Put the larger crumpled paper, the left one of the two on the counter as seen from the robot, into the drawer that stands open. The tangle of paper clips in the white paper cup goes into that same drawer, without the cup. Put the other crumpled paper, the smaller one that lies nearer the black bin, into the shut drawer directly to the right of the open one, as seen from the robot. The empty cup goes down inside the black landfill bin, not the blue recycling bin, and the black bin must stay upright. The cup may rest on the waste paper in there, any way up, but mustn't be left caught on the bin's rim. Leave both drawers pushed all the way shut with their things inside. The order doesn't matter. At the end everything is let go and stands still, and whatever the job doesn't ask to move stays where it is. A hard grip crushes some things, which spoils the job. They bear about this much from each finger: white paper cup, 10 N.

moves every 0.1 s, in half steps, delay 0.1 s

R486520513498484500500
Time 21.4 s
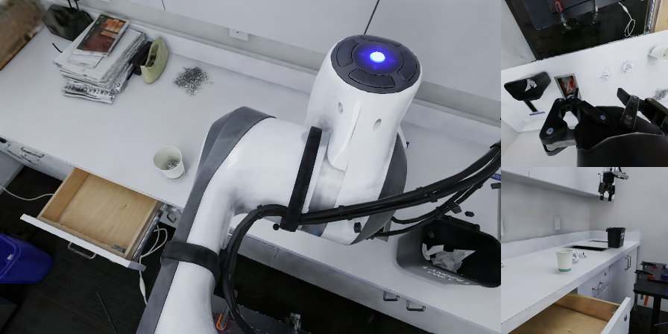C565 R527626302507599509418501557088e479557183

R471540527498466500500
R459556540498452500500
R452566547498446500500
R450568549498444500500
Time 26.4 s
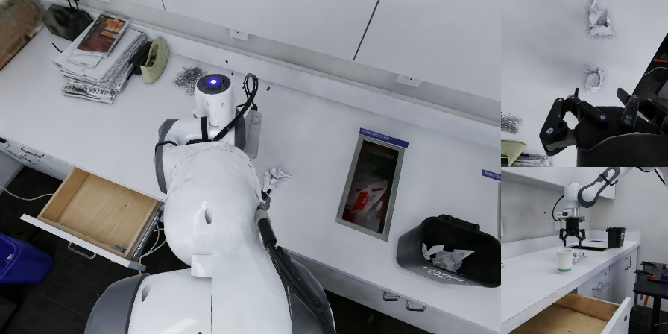C565 R477695348500600500487500401088e487573245

R507570495
R507586493
R507590493
R505576493
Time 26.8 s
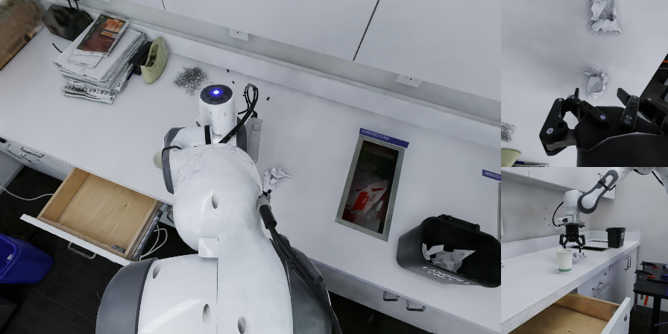C565 R477707348500600499487499401088e488577249

R503558492
R503540494
R502518496
R504506496
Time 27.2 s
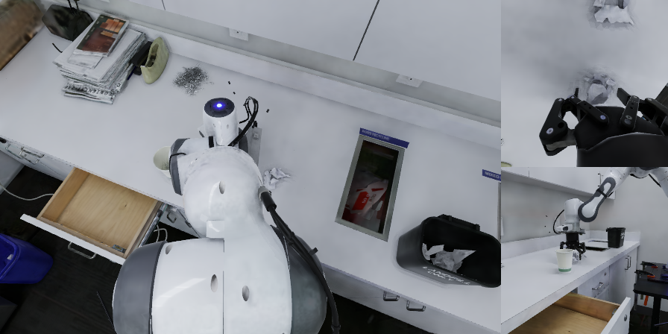C565 R477715348500600499488499401088e488580253

R504498496
R504494496
R504494496502506498460
R504494496502506498460
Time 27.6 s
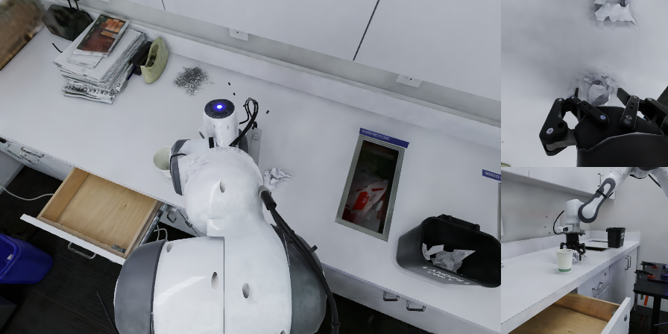C565 R477715348500600499488499401086e488580254

R505492494500506498460
R505492494500506498460
R505490493500506498460
R505490493500504498460
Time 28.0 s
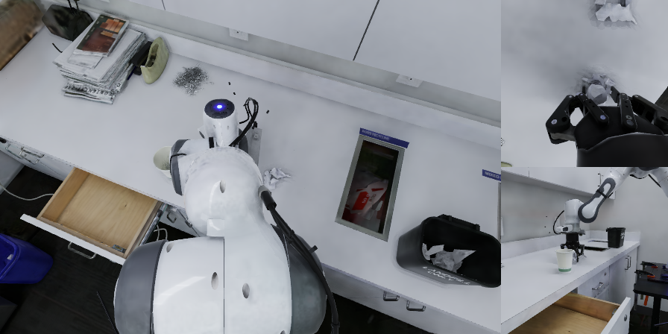C565 R477715348500600500487500401060e488580253

R503482492500504500460
R503474492500502500460
R501448492
R501426490
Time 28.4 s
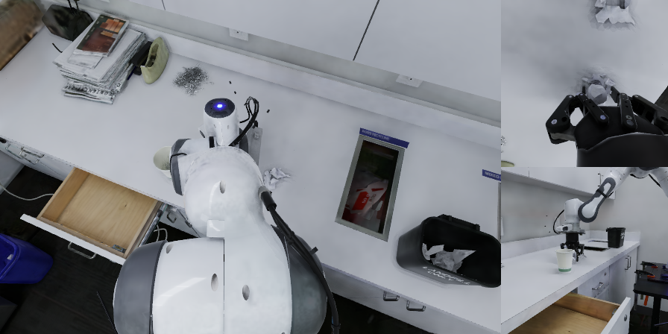C565 R477713349500600501487501401060e488579252

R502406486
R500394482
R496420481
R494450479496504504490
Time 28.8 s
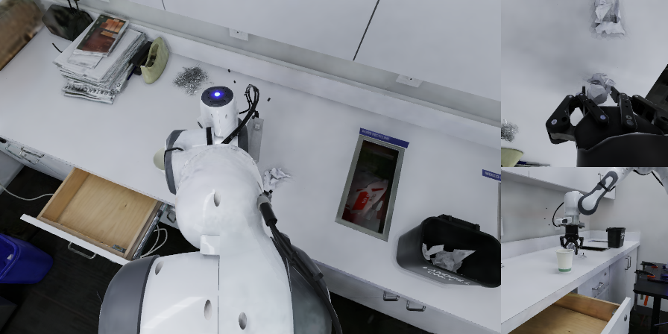C565 R478702350502600502487502401060e488576248

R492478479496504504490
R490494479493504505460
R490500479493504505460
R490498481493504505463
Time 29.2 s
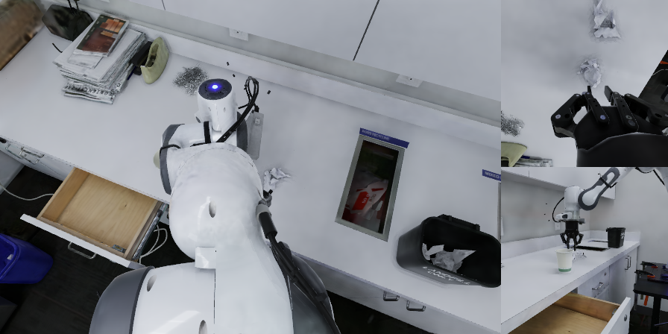C565 R479698350502600502487502401032e487574246

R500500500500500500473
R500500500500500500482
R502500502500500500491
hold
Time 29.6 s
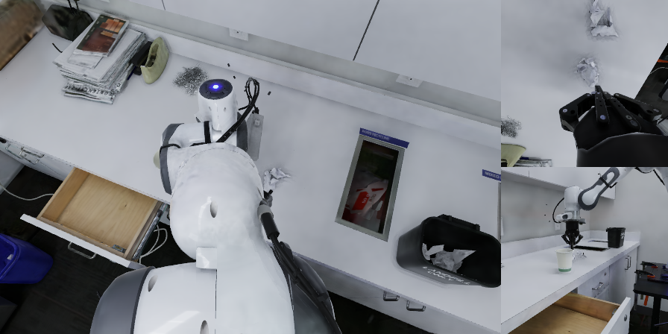C565 R478698349501600500486501401000e488574246

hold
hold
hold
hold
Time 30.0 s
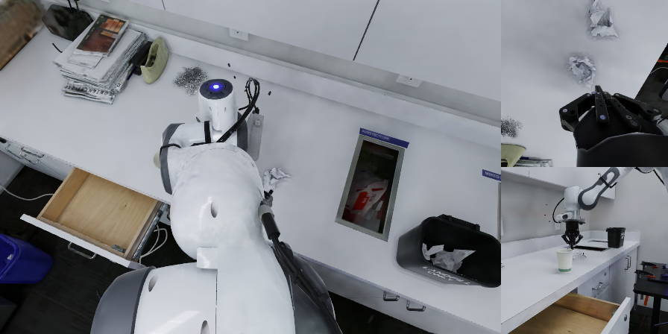C565 R478698349501600500486501401000e488574246

hold
R506482505500486500540
R511464509500470500540
R519466512500458498540
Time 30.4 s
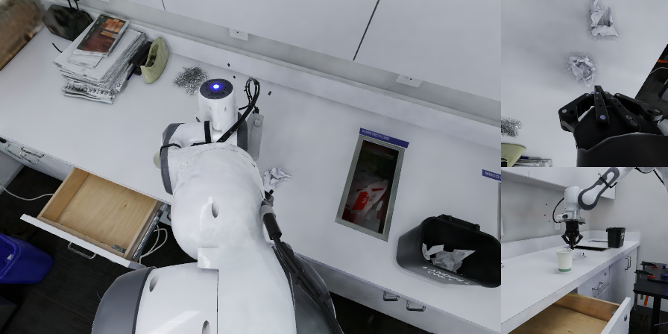C565 R478698349500600500488500401007e488573246

R526470517500452498540
R528482517500448498540
R528492517500446498540
R526498519498446498540
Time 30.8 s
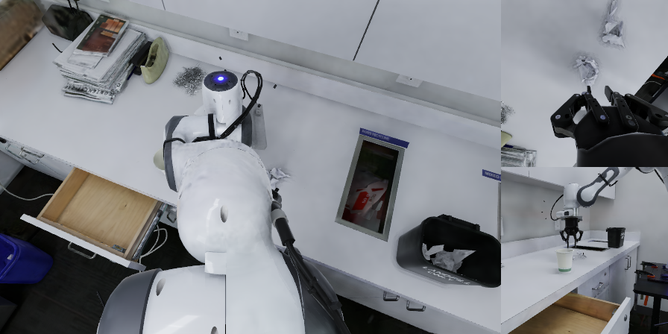C565 R481694350500600501509501400042e490573245

R526502521498446498540
R523504525498450498533
R521506527500452500524
R517508524500460500515
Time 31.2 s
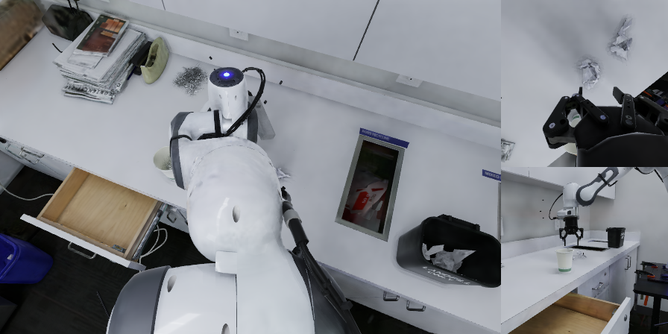C565 R484693351500600500532500405077e492574245

R518508522500460500506
R518506522498460500500
R518506522498462498500
R514506520498472498500
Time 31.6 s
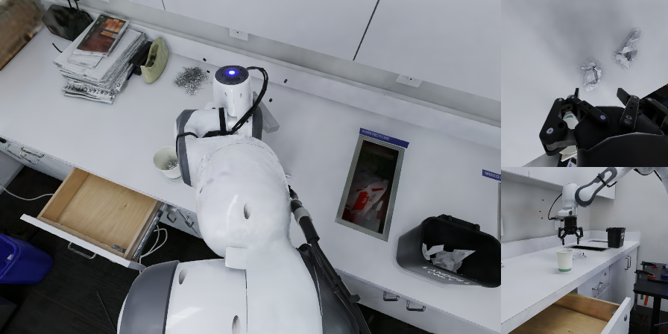C565 R486693353500600500548500412088e493575246

R508506517500482500500
R504506515500488500500
R505506513500492500500
R503504512500492500500
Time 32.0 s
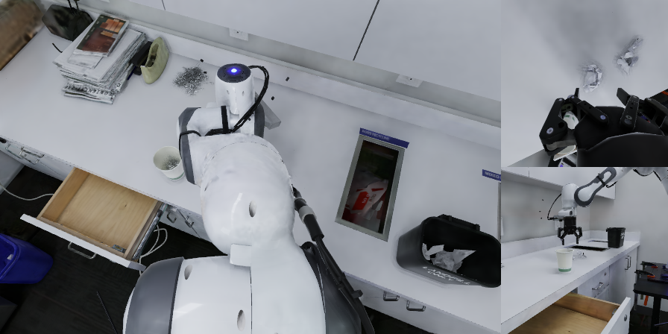C565 R487693354500600500554500416088e494575247

R503506512500492500500
R503506510
R503504508
R502502504
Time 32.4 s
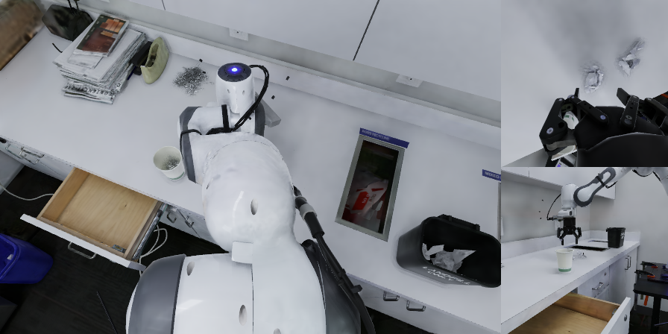C565 R488694355500600500556500417088e494576248

hold
hold
hold
hold
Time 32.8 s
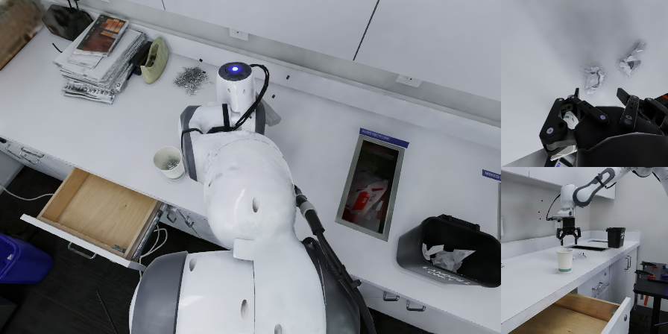C565 R488694356500600500557500418088e495577249

hold
R502528496
R502556496500502498500
R502576496
R500564500
R502560502502506500500
R504550504504508498500
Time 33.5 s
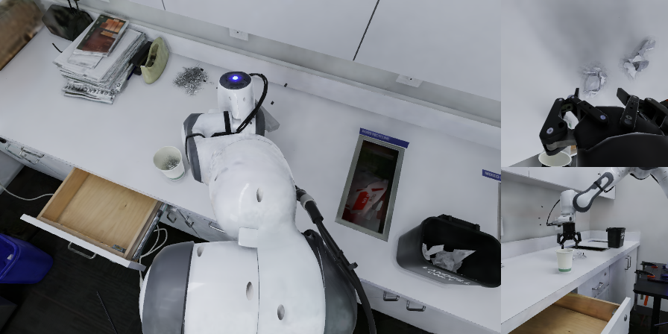C565 R487704354500600498559498419088e495580252

R503544506504508498500
R503540506506506499500
R503536506506506499500
R503530506506506497500
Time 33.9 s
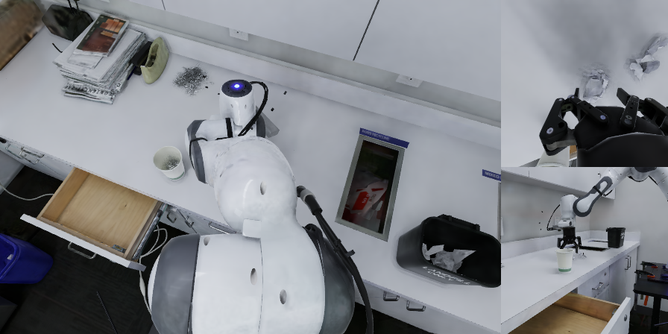C565 R487709354499600498558498419088e496582254

R504522504504506496500
R504520504504506496500
R503520506504506496500
R503522506506506497500
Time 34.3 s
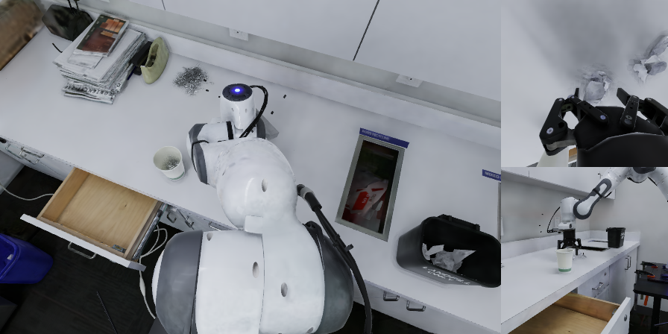C565 R488712354499600497558498419088e497584256

R503520508506506497500
R501516506506506497500
R501512506504506496500
R501506506504506496500
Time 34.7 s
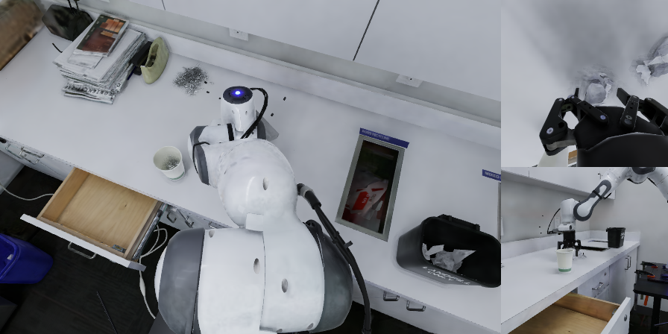C565 R488714354499600498558499419088e497585256

R501504506504506496500
R501504506504506496460
R502504504504506498460
R500504500502504498460
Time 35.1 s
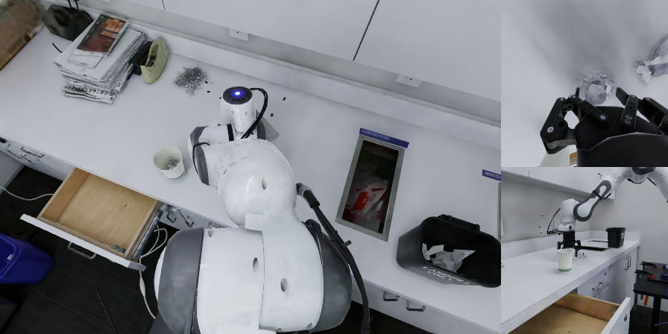C565 R488714355500600499557499418080e497585256

R498502498502502500460
R498502496500500500460
R498502496500500500460
R499502494500500500460
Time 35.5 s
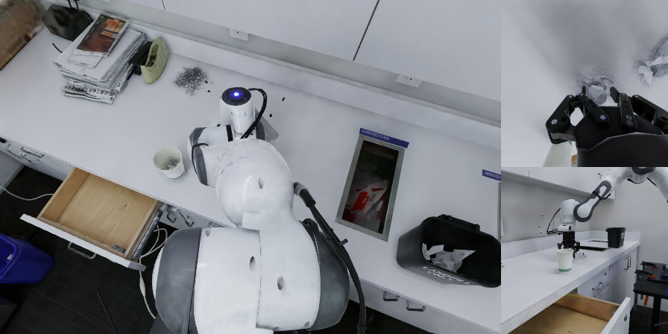C565 R488714356501600500556500417060e496585257

R499500494500500500460
R501500494
R501500494
R499500494
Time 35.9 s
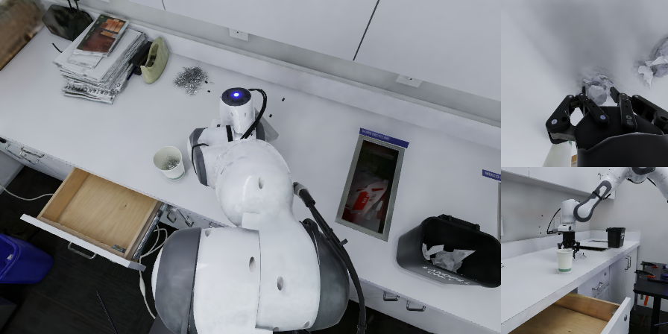C565 R488714356501600500556500417060e496585257

R501500494
R501500494
R501500494
R500500496
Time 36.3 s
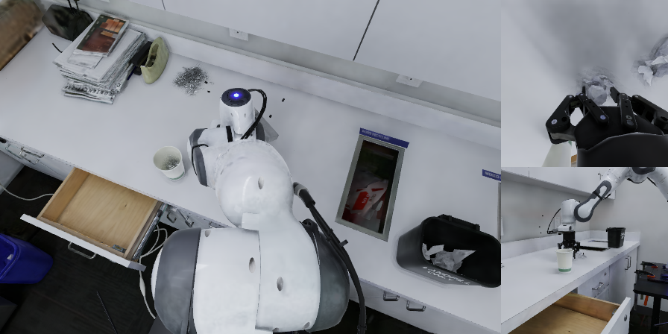C565 R488714355501600500556500417060e496584256

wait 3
R500488498
R500476498
R498450496
R497426494
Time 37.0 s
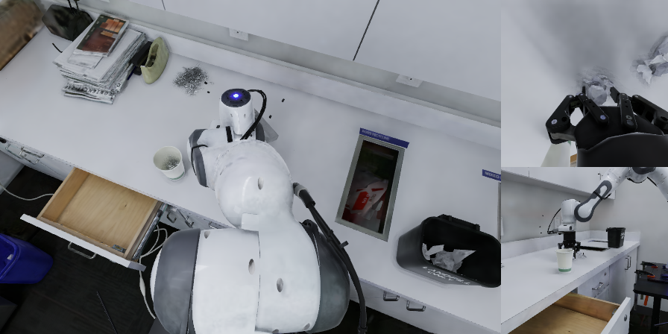C565 R488714355501600500556500417060e495583255

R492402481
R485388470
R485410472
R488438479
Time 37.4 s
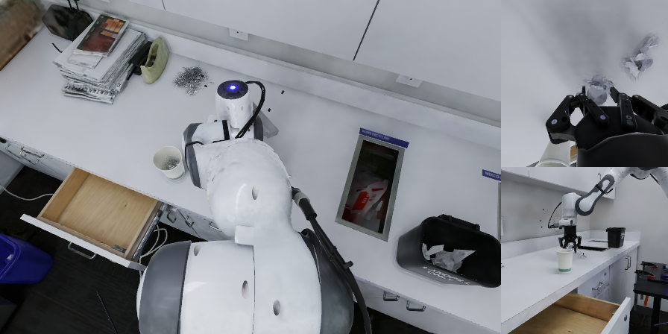C565 R487704353502600500556499417057e494579251

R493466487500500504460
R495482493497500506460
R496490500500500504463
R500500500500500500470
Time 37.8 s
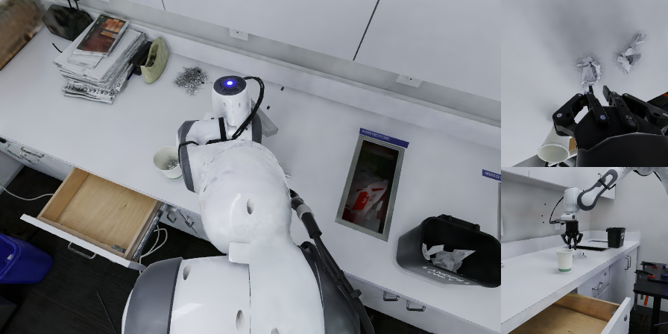C565 R487699350502600500555499417025e494575247

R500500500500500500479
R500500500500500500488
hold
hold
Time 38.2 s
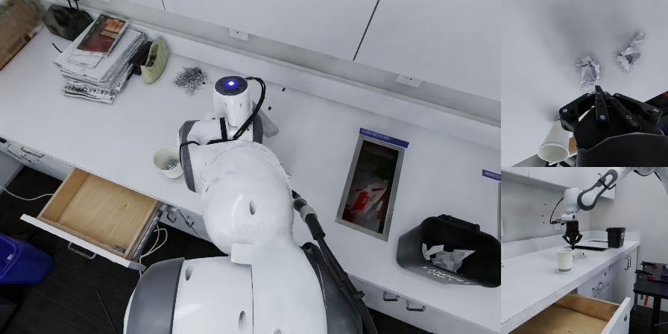C565 R487699350501600500555499417000e494575247

R498498504
R498498504
R498498504
R500498504
R500498504
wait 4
R502488502498516502540
R502476500496532504540
R506470501496546504540
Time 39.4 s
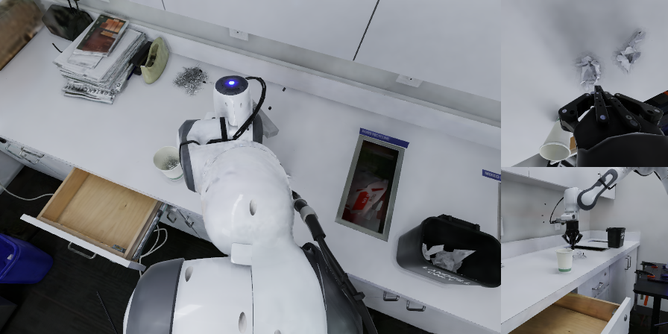C565 R486698350500600500552499415007e494575247

R510468501494552503540
R514478502492554503540
R514488504492556503540
R513496506492556503540
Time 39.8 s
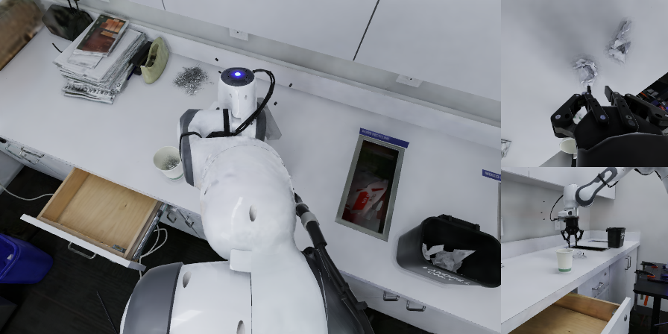C565 R487693350496600497526498404046e494574246

R511500507492558503540
R509504509492558503533
R509506511492556503524
R509508511490556503515
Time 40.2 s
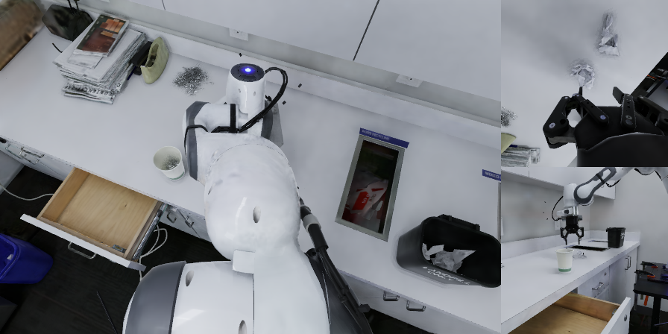C565 R488692350493600496501496400077e494574246

R509510513490556503506
R506512515490556503500
R506512517492556503500
R506514517492556503500
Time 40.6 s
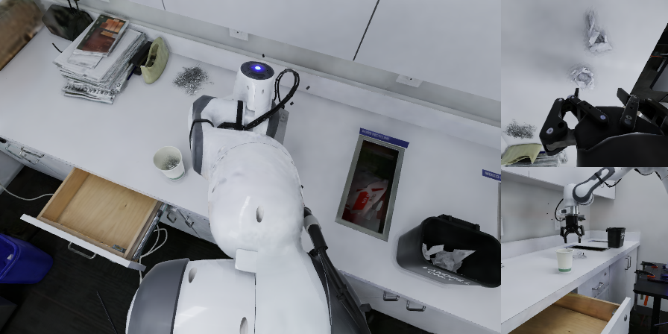C565 R489692350489599495474492404088e495574246

R508512515490556503500
R508512515490556503500
R508512515490556503500
R508512515490556503500
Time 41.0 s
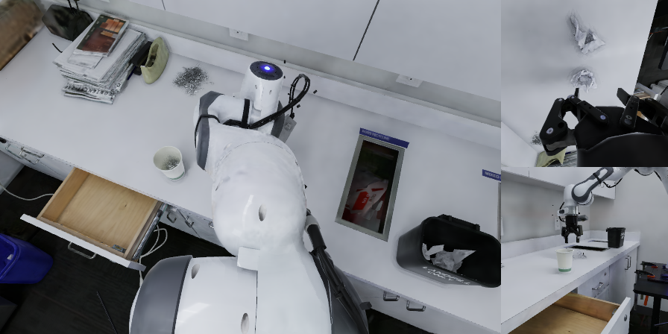C565 R490691351484599495445487417088e495575247

R508512515490556503500
R508514517490556501500
R508514517492556501500
R508514517492556501500
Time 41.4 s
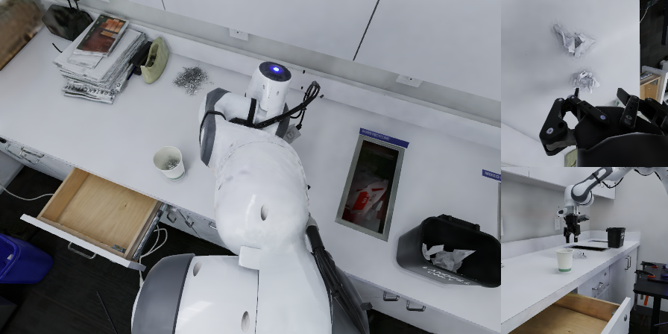C565 R491691352480598496425482437088e495575247

R510514519492556501500
R512514519494558501500
R512514519494558501500
R512514519494558501500
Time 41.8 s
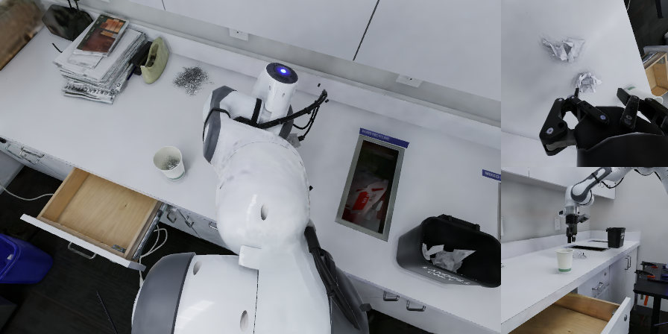C565 R491691353476597497412477458088e495575247

R512516517494558501500
R512518516494556501500
R511518511494556499500
R511518509494558499500
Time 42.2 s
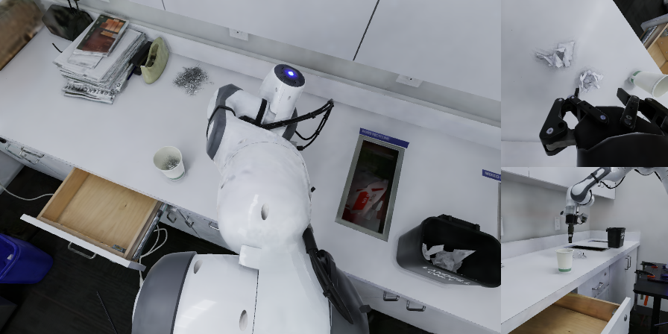C565 R492691355473596501405474485088e495575247

R511518507494558499500
R511514505492558501500
R512512503492558501500
R512510501494540499500
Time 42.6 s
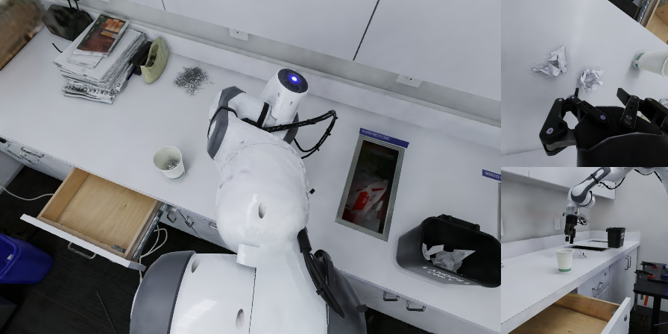C565 R493692357472596505405471513088e495575247

R508510499498524496500
R506508497498512496500
R505508494500508496500
R505508494500506496500
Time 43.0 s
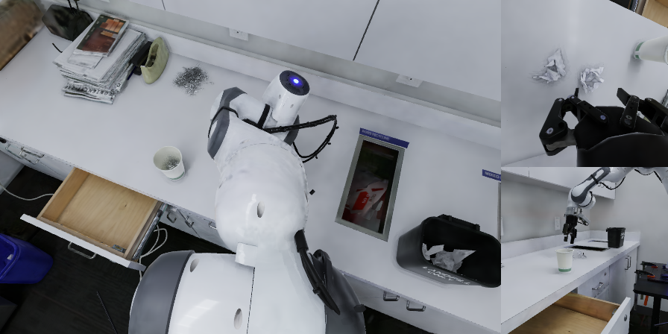C565 R493692357471596507408471525088e494575247

R507508495500506496500
R505506494
R502504496
hold
